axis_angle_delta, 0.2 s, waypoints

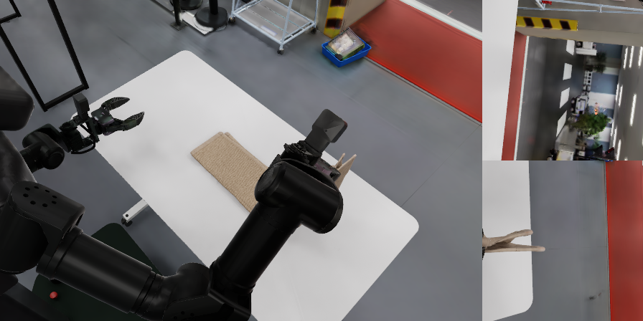R 575 -451 392, 71 -1 -71, -2 -100 0, 9. L 475 243 148, 99 -5 -9, -4 -99 12, 96. Camera 66 -680 1168, 40 41 -82, 72 -69 0

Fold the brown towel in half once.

right position: 0.0 1.1 0.4; rotation: -0.20 -0.12 -0.97 0.2; gripper: 0.0
